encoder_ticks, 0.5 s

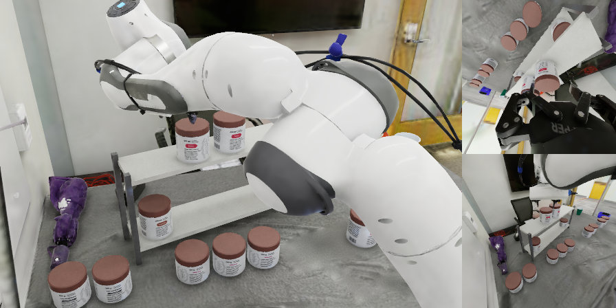R joints 67 38 -54 -74 3 114 61, 700 280 422, 38 -33 -87, 65 76 0, 88. Camera -259 433 843, 84 -26 -48, -29 -96 0
2808,2484,1433,1208,2085,3341,2745,88

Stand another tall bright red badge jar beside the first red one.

2796,2509,1451,1131,2099,3443,2753,86
